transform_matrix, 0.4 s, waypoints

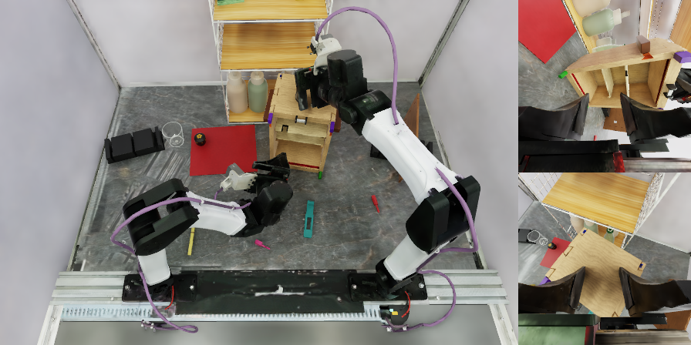R 440 -103 289, 82 34 -45, 38 -92 0, 69. L 313 -19 133, 98 3 -17, 17 -28 94, 61. Camera -189 12 955, 50 2 -87, 0 -100 -3
right matrix: 0.415 0.384 0.825 0.440 0.176 -0.923 0.341 -0.103 0.893 0.004 -0.451 0.289; gripper: 0.069
left matrix: 0.020 0.172 0.985 0.313 0.960 -0.280 0.029 -0.019 0.280 0.945 -0.171 0.133; gripper: 0.061

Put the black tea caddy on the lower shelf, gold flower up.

right matrix: 0.448 0.392 0.804 0.437 0.190 -0.920 0.343 -0.103 0.874 0.000 -0.486 0.277; gripper: 0.070
left matrix: -0.080 0.190 0.979 0.332 0.869 -0.467 0.162 0.044 0.488 0.864 -0.128 0.122; gripper: 0.062
